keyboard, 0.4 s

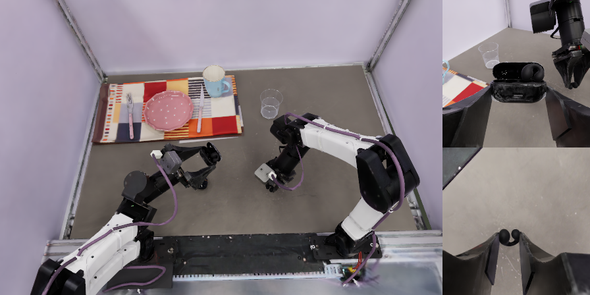R 117 871 354, -51 73 -46, -69 -2 72, 26. L -80 736 389, 83 -16 54, 55 6 -83, 67. Camera 951, -4 87 50, 100 5 0

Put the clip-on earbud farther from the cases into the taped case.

R> a8 r45 w18 i3 e10 l3 x5 L> d6 e1 x41
